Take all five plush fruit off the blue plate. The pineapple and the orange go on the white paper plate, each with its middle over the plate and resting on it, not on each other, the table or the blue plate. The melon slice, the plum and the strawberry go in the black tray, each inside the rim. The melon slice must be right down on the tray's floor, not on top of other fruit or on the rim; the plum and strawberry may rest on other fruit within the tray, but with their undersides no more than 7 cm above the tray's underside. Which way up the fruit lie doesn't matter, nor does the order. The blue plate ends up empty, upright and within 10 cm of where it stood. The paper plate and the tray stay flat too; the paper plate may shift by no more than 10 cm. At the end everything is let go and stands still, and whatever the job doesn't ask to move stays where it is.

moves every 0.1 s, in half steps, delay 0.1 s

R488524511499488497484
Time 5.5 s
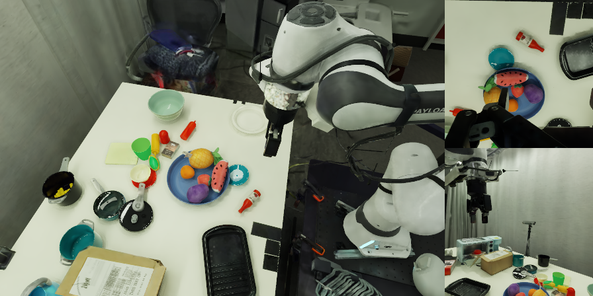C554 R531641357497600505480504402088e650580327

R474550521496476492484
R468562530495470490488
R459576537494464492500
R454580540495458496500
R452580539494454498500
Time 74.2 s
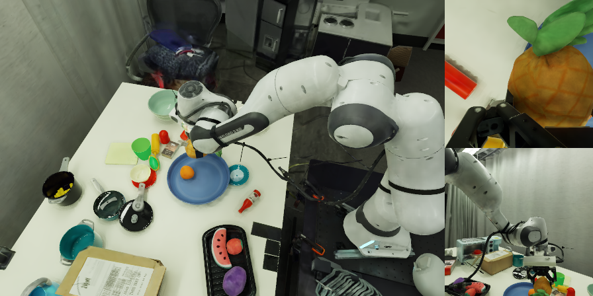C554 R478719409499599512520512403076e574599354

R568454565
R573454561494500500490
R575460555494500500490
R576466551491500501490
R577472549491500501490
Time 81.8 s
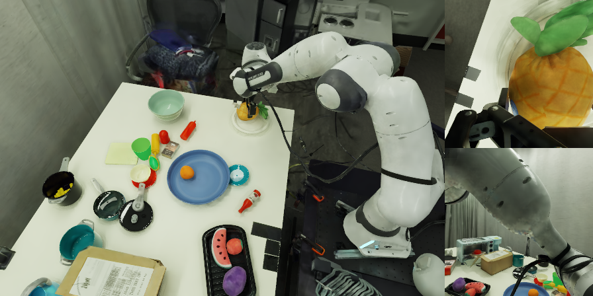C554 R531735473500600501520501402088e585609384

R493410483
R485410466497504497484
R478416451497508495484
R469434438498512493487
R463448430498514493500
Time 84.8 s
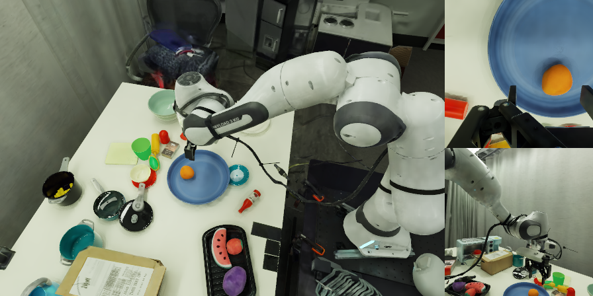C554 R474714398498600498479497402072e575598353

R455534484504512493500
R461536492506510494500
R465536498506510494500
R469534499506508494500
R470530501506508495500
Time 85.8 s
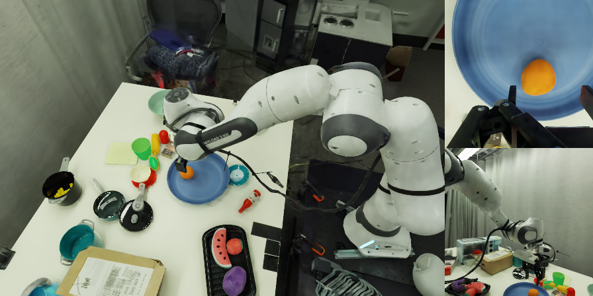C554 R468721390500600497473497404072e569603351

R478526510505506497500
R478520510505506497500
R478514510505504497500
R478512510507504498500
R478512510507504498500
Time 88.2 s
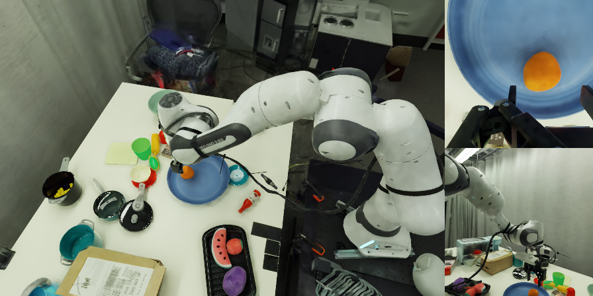C554 R465724392501600500471500404072e566607352

R504502499
R504502499
hold
hold
hold
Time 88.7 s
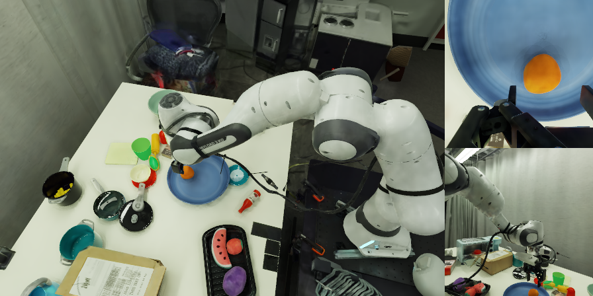C554 R466724392501600500471500404072e566607352

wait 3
R497530501
R496560501
R494562500
R489574501
R485574500
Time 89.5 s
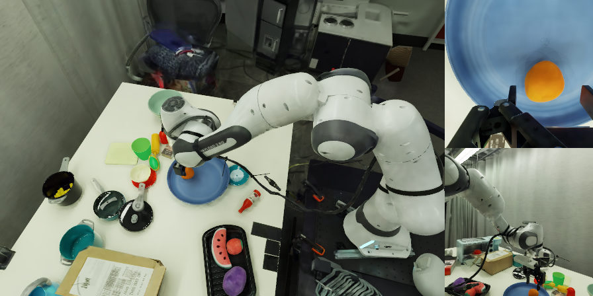C554 R467729391502600500470501404072e565608352

R483566501
R483558501
R483542501
R482530503
R480522502
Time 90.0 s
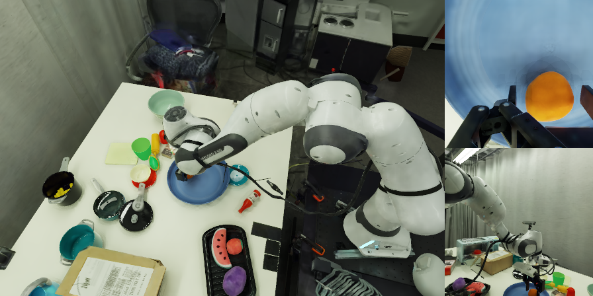C554 R468738391502600501471501404072e563612353

R480518502
R481516500
R481516500
R481518500
R482516503
R484512503499500504460
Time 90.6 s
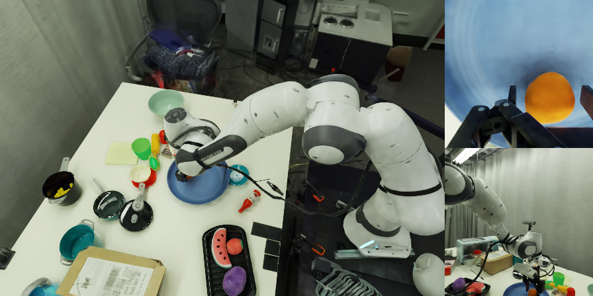C554 R467739391502600501471501404072e562613353

R487506502499500502460
R492502500497500501460
R496498499497500501460
R499498497498500499460
R503498497498498499460
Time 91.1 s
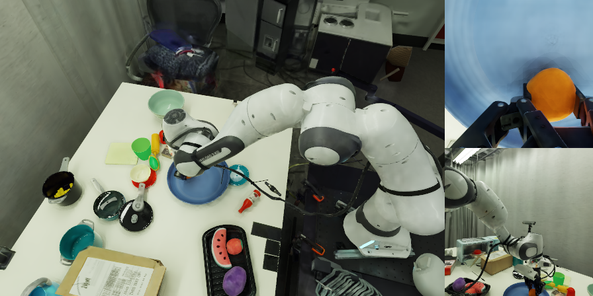C554 R465741392500600500470501404044e561615354

R505498497498498499460
R505498497498498499460
R505498497
R505498497
R505498497
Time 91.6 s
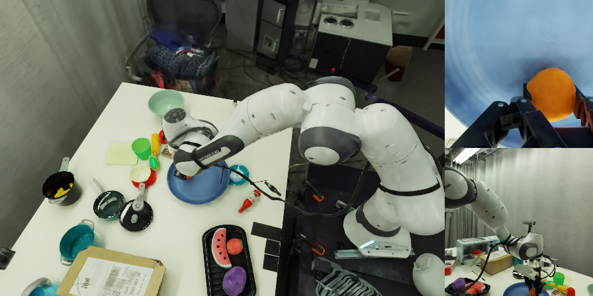C554 R465741392500600500471500404044e561614354

R505498497
R505482497
R504464499
R504436499
R504410499
R504398499
R506396500
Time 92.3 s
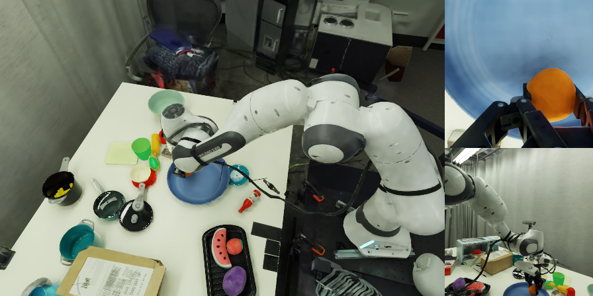C554 R464734391500600499471499404044e563612353

R510426501
R510456503
R511482505
R511496505
R511498505
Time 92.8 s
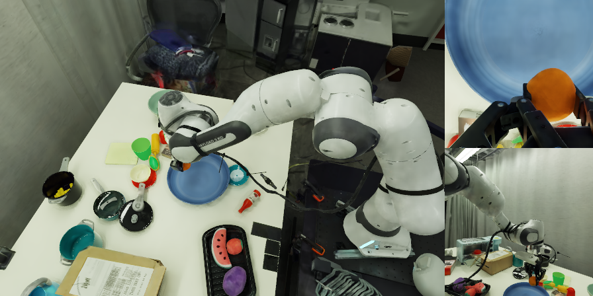C554 R464723391499600498471498404044e566607352

R511498505
R511498505
R509498505
R509496505
R507496504
R504496501
R502496501
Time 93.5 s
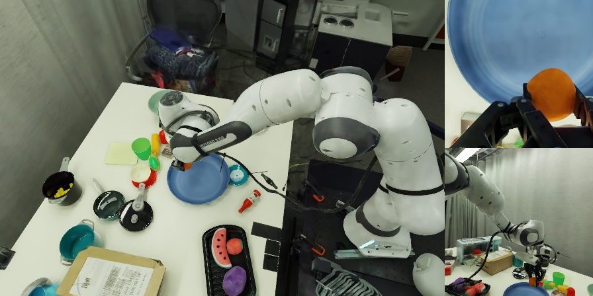C554 R465723392500600499472499404044e566607353

hold
hold
hold
hold
hold
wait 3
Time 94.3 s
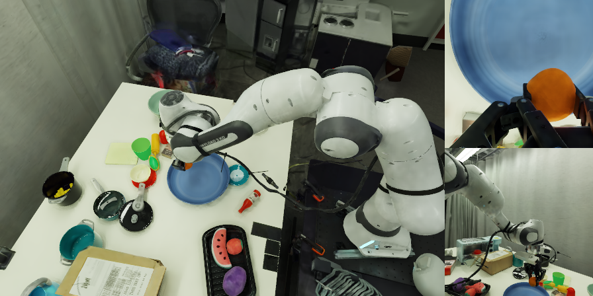C554 R466723391501600499472499404044e567606352

hold
hold
hold
R514488515500504500490
R531476529500508500490
R550462543500516500490
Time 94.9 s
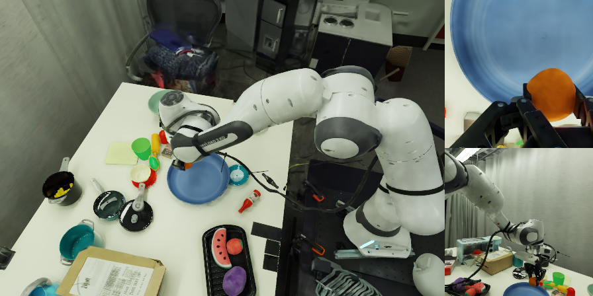C554 R466723392501600500470500404044e567605352

R562450551500524500490
R570446551498528499490
R574446550497530501490
R579454550496532501490
R581460548494534500490
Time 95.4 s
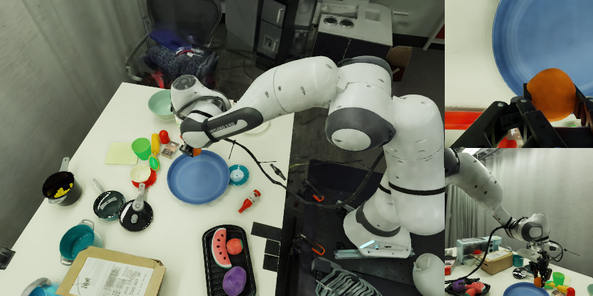C554 R476715404500600502456502410044e573600353

R581470550494534500490
R581476550494536500490
R577480547494536500490
R576486547493536502490
R573490548493536502490
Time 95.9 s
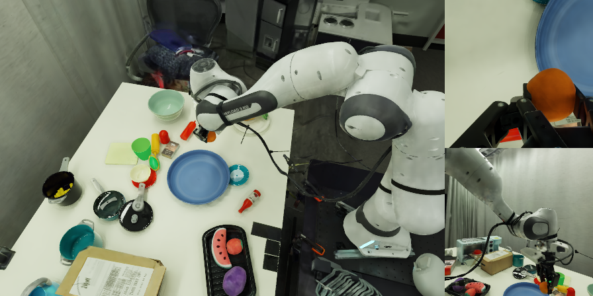C554 R490710416502600503438503422044e580594354

R572492550492538504490
R570494551494538505490
R568494551494538505490
R566494550494538506490
R564496549494538506490
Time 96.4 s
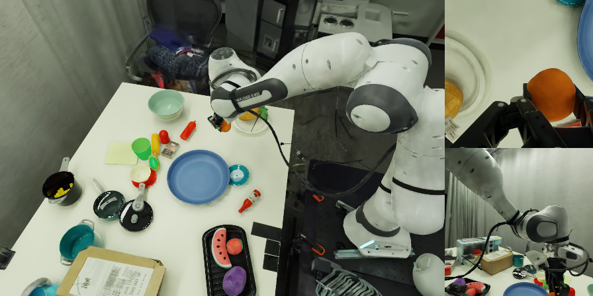C554 R505710428503600502421504438044e585592357

R564498551496538507490
R563500553496538507490
R561506553496538507490
R561512553496538507490
R559518554496536507490
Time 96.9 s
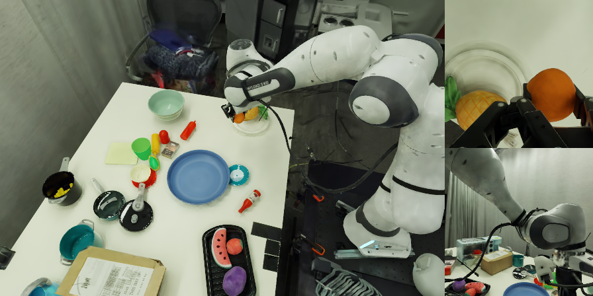C554 R519711440503600502409503459044e589591359

R553530550496536507490
R549542551496534505490
R545554552496534505490
R534572546497532503490
R527584542497532503490
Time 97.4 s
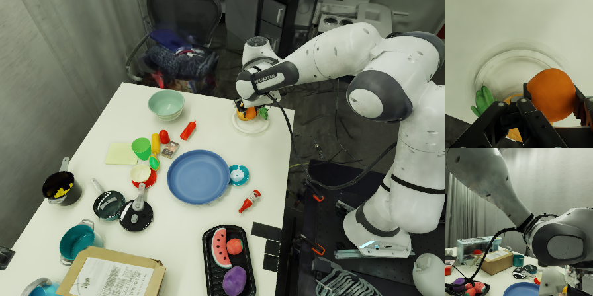C554 R532716450502600501402502480044e589591363

R509568530497522503490
R500568521499516504490
R491564516499510504490
R488562513498508506490
R488558511496508505490
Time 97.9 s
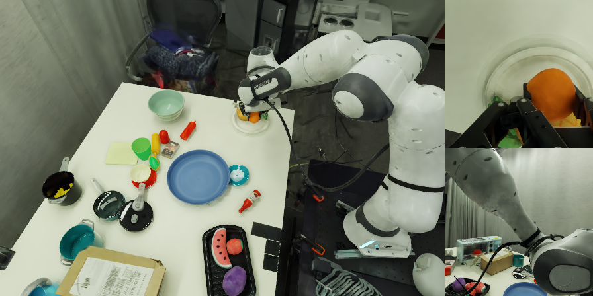C554 R537728454502600501400503491044e585596367

R487552508496506505490
R484542510496504505490
R482536509496504505490
R481530509496502505490
R479530508496502507490
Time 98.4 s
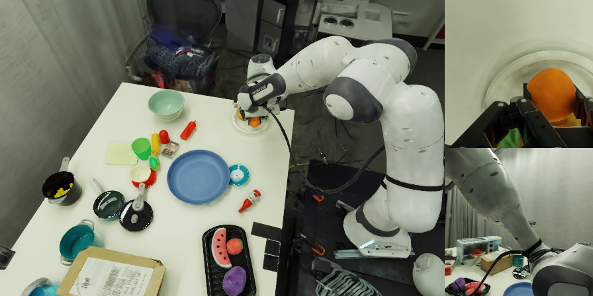C554 R538735454503600501400503494044e582599369

R479530508496502507490
R478526510496502507490
R480522511496500505490
R478520510496500505490
R478518510496500505490
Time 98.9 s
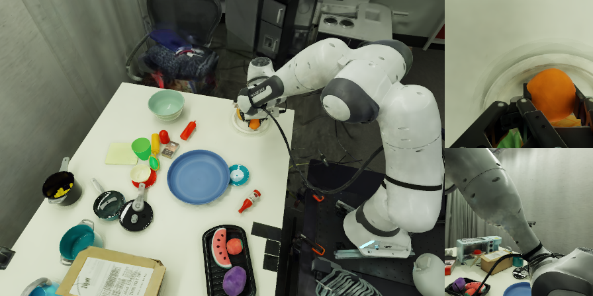C554 R538737454503600501400503495044e581601370

R478516510496500507490
R477516512496500507490
R477514512496500507490
R477514512496500505521
R477512512496500505521
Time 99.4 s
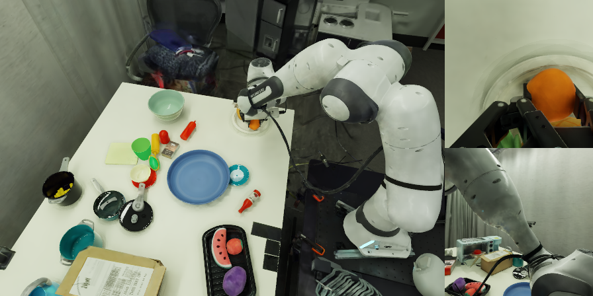C554 R538738454503600501400503495044e581601370

R477512512496500505521
R482512509496498505513
R489510507
R495506503
hold
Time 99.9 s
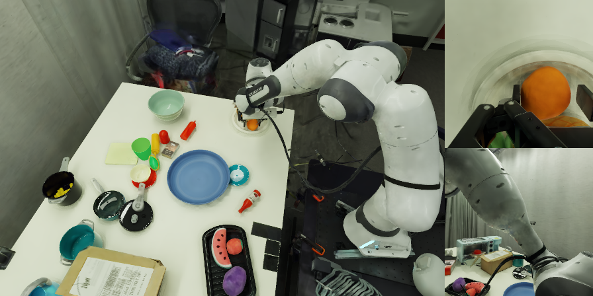C554 R535740455500600500400500495065e580603372

R499496496
R500494494
R502496494
R504496495
R504496495
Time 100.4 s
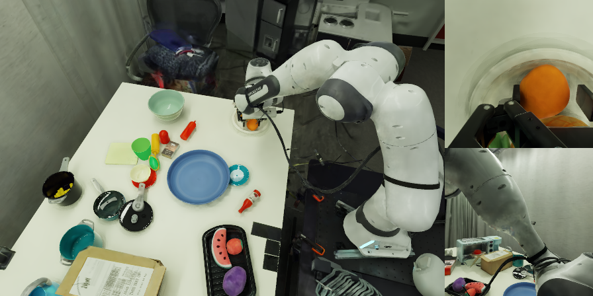C554 R535740455500600499400500494065e580603373

R503496497
R503496497
R503496497
R503496497
R503496497
R503496497
R503496497
R503496497
R503498497
R503500497
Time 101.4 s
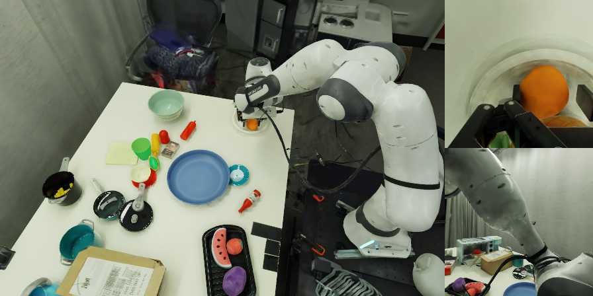C554 R535740455500600499400500494065e580603372

R505500497
hold
hold
hold
hold
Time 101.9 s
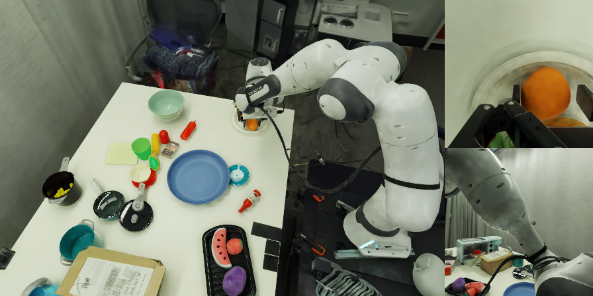C554 R535740455500600499400500494065e581602372

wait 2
R497478501
R497456501
R498422499
R501396498
R503378497
R506370495
R506374495
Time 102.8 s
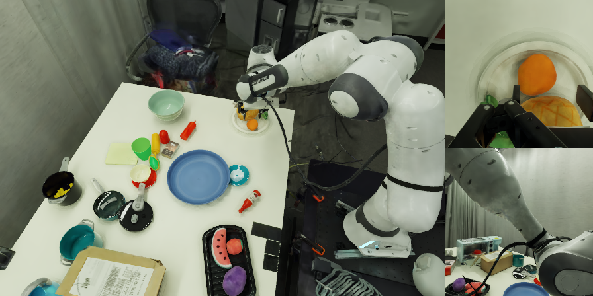C554 R534725456498600499400498493065e585597368

R506382495501504496500
R505400497502504494500
R504414499502504494500
R503446503504504493500
R501470509504506493500
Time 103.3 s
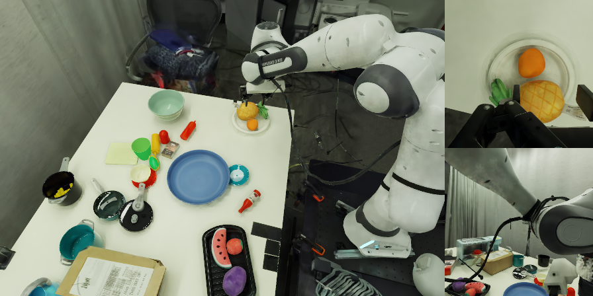C554 R535705454497600498400497492065e594589363

R501490511504506493500
R501500511502506492500
R501502511502504492500
R501500511502504492500
R498500512504504495500
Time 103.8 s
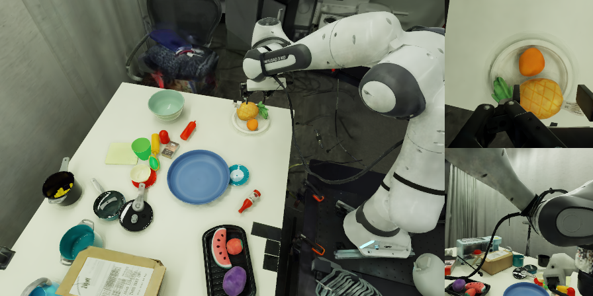C554 R535702453498600498400498493065e596588362

R496500511
R496502511
R497504510
R498504506
R499504504
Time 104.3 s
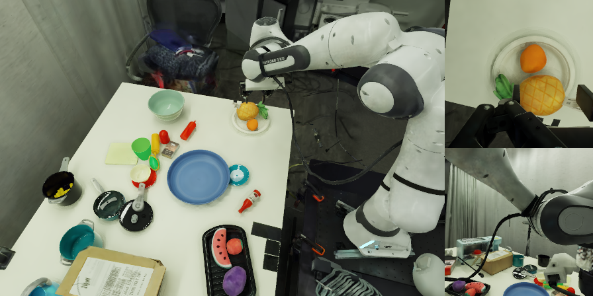C554 R535702455500600500400500495065e595588362

hold
hold
hold
hold
hold
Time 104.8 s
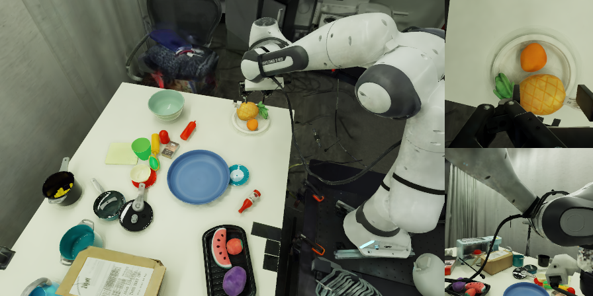C554 R535703455500600500400500495065e594589362

hold
hold
hold
hold
hold
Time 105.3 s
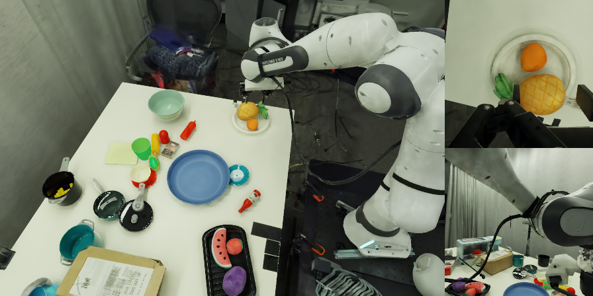C554 R535703455500600500400500495065e594589362

hold
hold
hold
hold
hold
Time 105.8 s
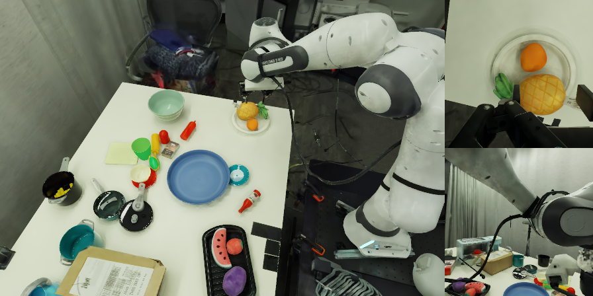C554 R535703455500600500400500495065e594589362

done
